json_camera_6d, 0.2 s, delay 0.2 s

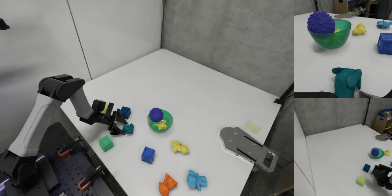R -133 180 862, 95 28 15, -10 72 -69, 68. Camera 741, 1 -73 -69
{"arm": {"position": [-0.133, 0.180, 0.862], "rotation": [0.304, -0.639, -0.707, -0.100, 0.716, -0.691], "gripper": 0.068}}

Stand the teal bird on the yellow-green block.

{"arm": {"position": [-0.132, 0.179, 0.863], "rotation": [0.304, -0.641, -0.704, -0.098, 0.714, -0.693], "gripper": 0.064}}
